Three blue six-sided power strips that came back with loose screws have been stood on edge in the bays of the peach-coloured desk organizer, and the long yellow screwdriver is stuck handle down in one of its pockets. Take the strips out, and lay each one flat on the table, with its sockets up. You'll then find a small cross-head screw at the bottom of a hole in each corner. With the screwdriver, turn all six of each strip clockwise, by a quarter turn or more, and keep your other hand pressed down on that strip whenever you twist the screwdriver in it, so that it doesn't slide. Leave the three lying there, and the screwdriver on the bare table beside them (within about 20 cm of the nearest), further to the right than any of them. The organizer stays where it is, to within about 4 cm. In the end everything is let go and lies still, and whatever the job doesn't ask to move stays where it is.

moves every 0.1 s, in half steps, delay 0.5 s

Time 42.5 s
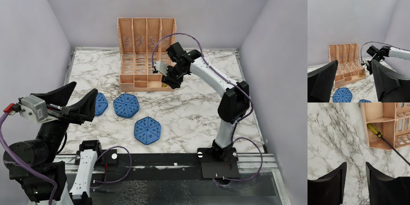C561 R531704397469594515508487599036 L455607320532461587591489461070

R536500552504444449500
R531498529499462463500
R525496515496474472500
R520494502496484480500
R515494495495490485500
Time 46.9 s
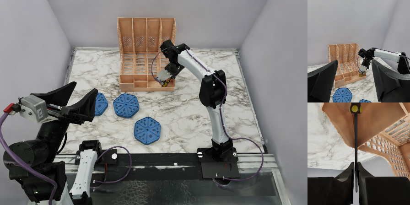C561 R539717426514596523431492572005 L455607320532461587591489461070

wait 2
R507486507
R516472512
R523440513504502501496
R527408512507502501496
R517374497510500504496
R503354476513498507496
R440384423488502551496 L502508518491504498475
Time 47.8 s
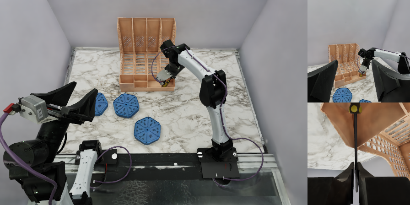C561 R539717426513596523431492572005 L455607320532461587591489461070

R386412378465508593496 L504516537483506498475
R361434355449510617496 L512538579462514494482
R358450350442512621496 L520562620442522492500
R370464358438510617496 L533598656416530488500
R372470376439512616496 L545626672399534486500
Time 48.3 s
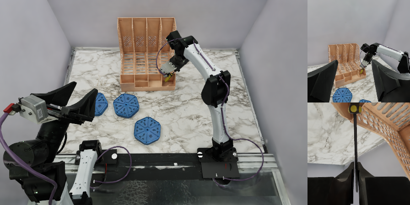C561 R544705430510596528434486574005 L455607320532461587591489461066

R371464395442510615496 L561654658386536485500
R372454406447510617496 L575670634382538486500
R382448410450508609496 L580676602381534488500
R395448411454506602496 L582672573382532489500
R413452411459502585496 L585660538388528489500
